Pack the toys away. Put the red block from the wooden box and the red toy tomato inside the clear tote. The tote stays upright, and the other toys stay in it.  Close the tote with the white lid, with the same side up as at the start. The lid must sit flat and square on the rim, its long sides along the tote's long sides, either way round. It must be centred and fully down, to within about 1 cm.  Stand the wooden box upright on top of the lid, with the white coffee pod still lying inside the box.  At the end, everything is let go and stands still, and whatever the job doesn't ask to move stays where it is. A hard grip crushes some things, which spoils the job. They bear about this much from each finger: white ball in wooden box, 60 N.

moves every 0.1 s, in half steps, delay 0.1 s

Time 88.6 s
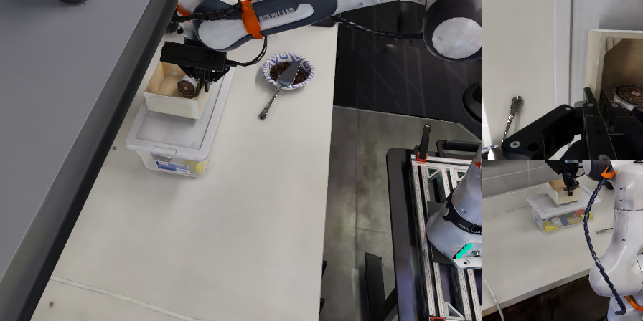C553 R474698451500600500402500522005e584607406

R499518498
R496520501
R494522502
R492524503
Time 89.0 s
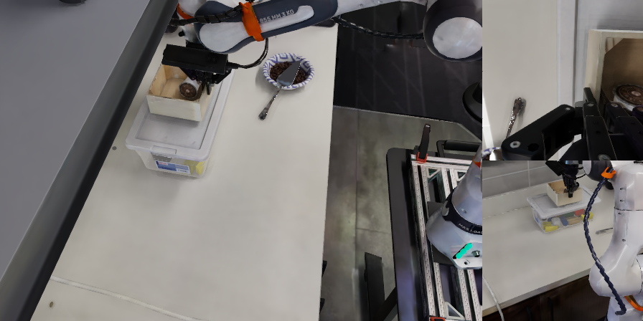C553 R475700450501600499402501522005e584607406

R491522505
R491516505
R489512506
R488508507501500504524
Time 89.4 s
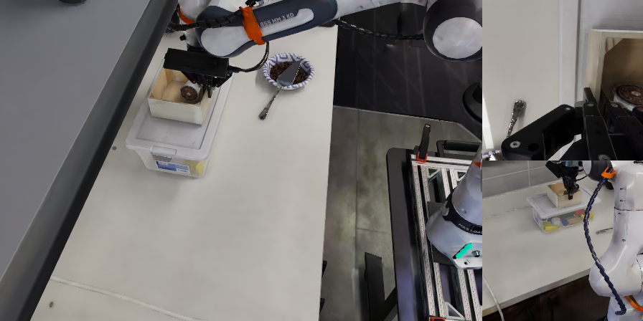C553 R476702450501600499402501522005e584607406

R488508507501500504524
R488506507501500504523
R492508503501500502515
R494508502500500500506
